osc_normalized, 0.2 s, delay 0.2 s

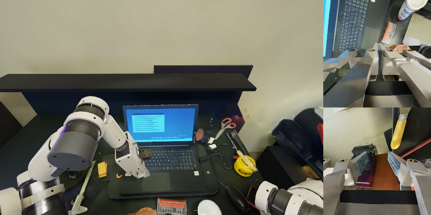R 213 -357 90, -20 -45 -87, 97 -24 -9, 44. L 409 49 202, 7 -26 -96, -96 -26 0, 0. Base. Camera 168 -1 676, 79 -2 -61, -2 -100 0

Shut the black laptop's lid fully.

[0.000, 0.000, 0.000, 0.000, 0.000, 0.000, -0.17, 0.000, 0.000, 0.000, 0.000, 0.000, 0.000, 1.00, 0.064, -0.002, 0.001]
